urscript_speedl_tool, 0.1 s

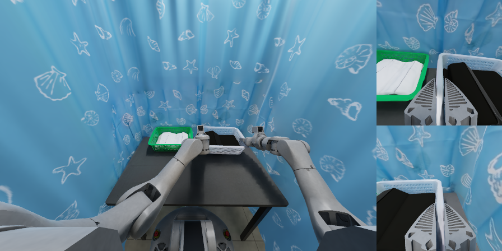R 420 515 668, -1 54 84, 100 6 -3, 24. L 95 514 676, 8 55 83, 99 -10 -3, 26. Base. Camera 656, 0 51 86, 100 0 0

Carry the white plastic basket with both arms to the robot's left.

speedl(in_tool([-0.023, 0.002, -0.059, -0.01, -0.03, -0.01]), a=5) # right
rq_move(255) # right
speedl(in_tool([-0.025, 0.004, -0.059, 0.00, 0.00, 0.00]), a=5) # left
rq_move(255) # left
set_base([0.000, 0.000, 0.00])
